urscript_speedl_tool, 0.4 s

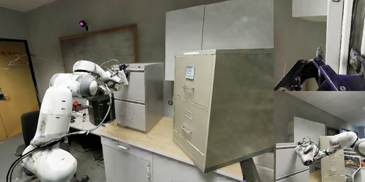R -78 89 1239, 60 -41 68, 22 91 36, 56. Camera 744, -1 24 97, 100 4 0

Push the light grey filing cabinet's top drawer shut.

speedl(in_tool([0.000, 0.000, 0.000, 0.00, 0.00, 0.00]), a=5)
rq_move(94)
